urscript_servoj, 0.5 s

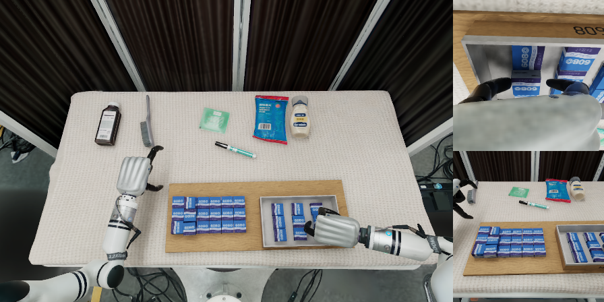R joints 37 -91 -28 -28 -123 93 -13, 331 -279 43, 36 2 -93, -6 100 0, 45, tips -4 93 124, -14 133 141, -19 78 87, -34 80 74, -52 78 70. L joints -30 -105 -13 -66 72 71 21, 480 196 90, 41 -56 -72, 85 -4 52, 105, tips 9 67 142, 20 161 140, 24 79 86, 38 78 74, 53 77 64. Camera 198 -2 873, 40 0 -92, 1 -100 0
servoj([0.6400, -1.5908, -0.4802, -0.4853, -2.1416, 1.6251, -0.2332]) # right
rq_move(147) # right
set_thumb([-0.004, 0.093, 0.124]) # right
set_index([-0.014, 0.133, 0.141]) # right
set_middle([-0.019, 0.078, 0.087]) # right
set_ring([-0.034, 0.080, 0.074]) # right
set_little([-0.052, 0.078, 0.070]) # right
servoj([-0.5302, -1.8398, -0.2295, -1.1450, 1.2566, 1.2362, 0.3723]) # left
rq_move(0) # left
set_thumb([0.009, 0.067, 0.142]) # left
set_index([0.020, 0.161, 0.140]) # left
set_middle([0.024, 0.079, 0.086]) # left
set_ring([0.038, 0.078, 0.074]) # left
set_little([0.053, 0.077, 0.064]) # left

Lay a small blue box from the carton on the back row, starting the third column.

servoj([0.7486, -1.4364, -0.4808, -0.8098, -2.1349, 1.5282, -0.3357]) # right
rq_move(230) # right
set_thumb([-0.003, 0.096, 0.119]) # right
set_index([-0.014, 0.128, 0.140]) # right
